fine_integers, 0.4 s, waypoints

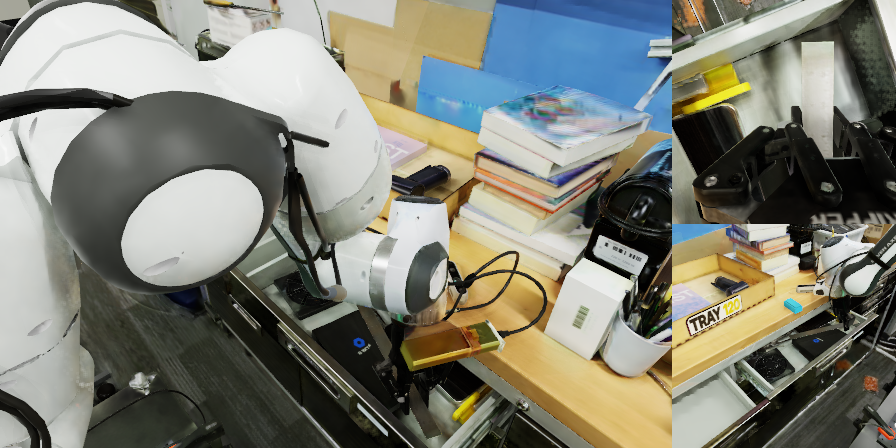R 465 -83 -111, -17 -25 -95, -92 39 6, 27. Camera 85 -325 573, 53 60 -60, 75 -66 0
46456,-8336,-11084,15911,-23682,1720,2689

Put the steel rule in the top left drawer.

45763,-7758,-3160,19792,-20860,2567,0
